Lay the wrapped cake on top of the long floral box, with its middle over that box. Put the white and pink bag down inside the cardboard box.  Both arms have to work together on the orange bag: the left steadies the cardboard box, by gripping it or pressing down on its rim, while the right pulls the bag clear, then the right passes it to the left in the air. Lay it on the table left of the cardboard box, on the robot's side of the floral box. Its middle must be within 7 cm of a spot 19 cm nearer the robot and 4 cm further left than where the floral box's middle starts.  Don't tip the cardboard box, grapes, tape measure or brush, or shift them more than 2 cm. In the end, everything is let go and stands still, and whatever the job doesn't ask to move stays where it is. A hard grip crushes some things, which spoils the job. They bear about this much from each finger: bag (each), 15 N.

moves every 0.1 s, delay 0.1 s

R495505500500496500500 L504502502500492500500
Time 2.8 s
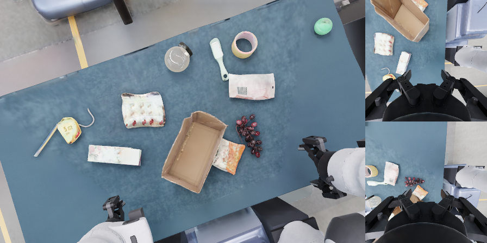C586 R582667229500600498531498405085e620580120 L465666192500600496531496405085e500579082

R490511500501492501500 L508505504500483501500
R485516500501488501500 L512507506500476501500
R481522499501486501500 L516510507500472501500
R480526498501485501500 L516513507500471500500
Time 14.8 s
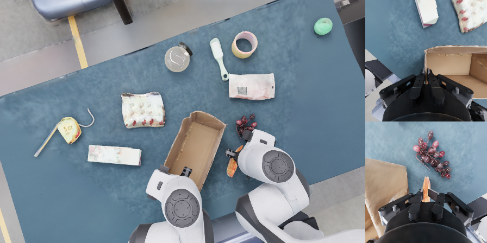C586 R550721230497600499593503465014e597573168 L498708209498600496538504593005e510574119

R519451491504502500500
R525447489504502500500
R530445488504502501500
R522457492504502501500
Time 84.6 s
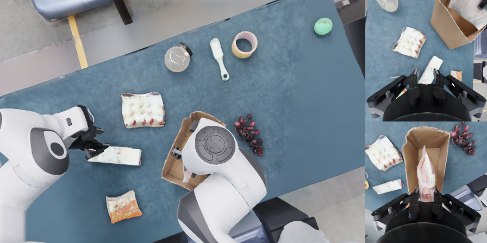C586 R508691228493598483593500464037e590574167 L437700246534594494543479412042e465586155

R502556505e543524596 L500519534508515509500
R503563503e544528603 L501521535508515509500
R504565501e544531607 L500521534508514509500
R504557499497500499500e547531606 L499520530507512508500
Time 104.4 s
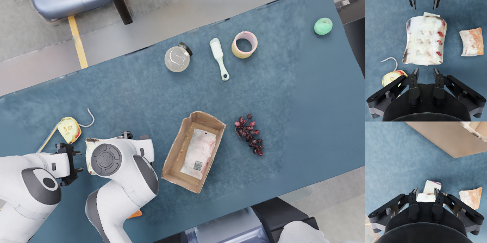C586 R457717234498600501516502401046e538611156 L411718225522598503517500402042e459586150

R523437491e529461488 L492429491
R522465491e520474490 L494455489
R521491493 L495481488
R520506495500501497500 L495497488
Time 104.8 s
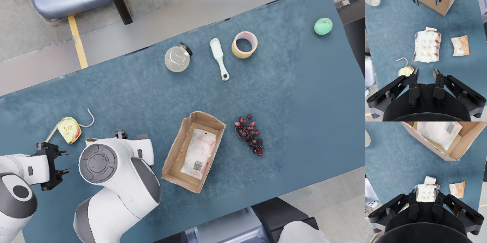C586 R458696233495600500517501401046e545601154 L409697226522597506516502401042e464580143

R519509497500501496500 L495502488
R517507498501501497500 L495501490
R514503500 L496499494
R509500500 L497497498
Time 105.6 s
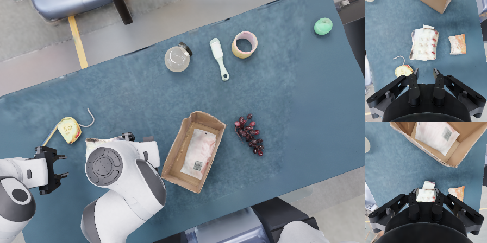C586 R463699232499600501517501401046e546600152 L408698223521598503517500401042e465580142

L501496501
L501497501
L501498501
R498502500
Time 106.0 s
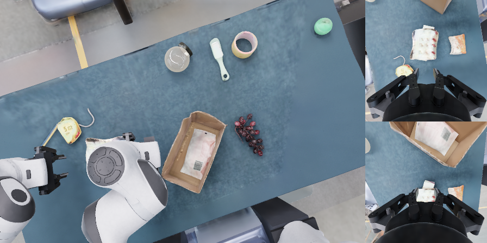C586 R463698232498600500516501401046e546599152 L408697223520598504517500401042e465580142

R498502500
R498501500
hold
hold
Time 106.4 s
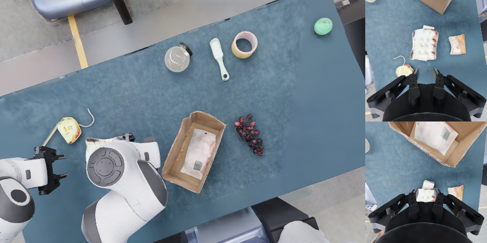C586 R463698232498600500516500401046e546599152 L408697223520598504517500401042e465580142

hold
hold
hold
hold
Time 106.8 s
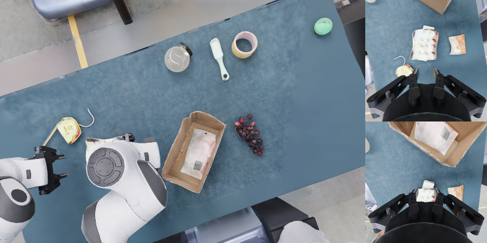C586 R463698231498600500516500401046e546599152 L408697223520598504517500401042e465580142

hold
hold
hold
hold
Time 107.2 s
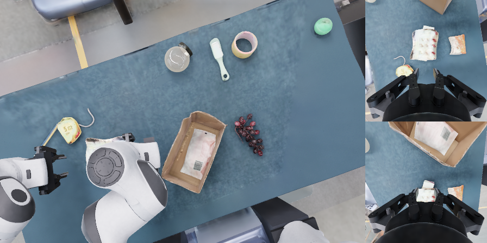C586 R463698231498600500516500401046e546599152 L408697223520598504517500401042e465580142

hold
hold
hold
hold
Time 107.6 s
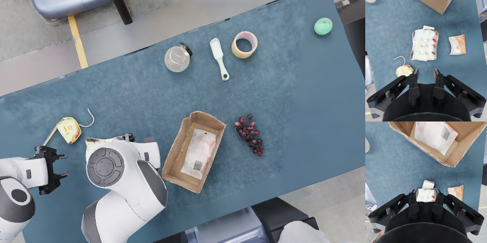C586 R463698231498600500516500401046e546599152 L408697223520598503517500401042e465580142

done
